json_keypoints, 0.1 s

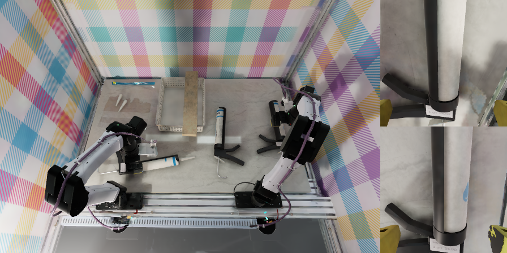R 336 -468 102, 16 0 -99, -3 -100 -1, 78. L 163 228 112, -1 0 -100, -98 -18 1, 90. Camera -189 -9 980, 51 0 -86, -1 -100 -1
{"right": {"points": [316.7, -467.7, 220.3, 337.6, -418.6, 102.2, 334.4, -516.4, 101.5]}, "left": {"points": [164.1, 227.5, 232.1, 109.0, 218.0, 112.6, 217.3, 237.4, 111.7]}}

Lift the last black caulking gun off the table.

{"right": {"points": [316.6, -467.7, 220.3, 337.6, -418.5, 102.2, 334.5, -516.6, 101.6]}, "left": {"points": [161.9, 227.3, 224.5, 112.0, 218.0, 104.0, 214.1, 236.3, 105.0]}}
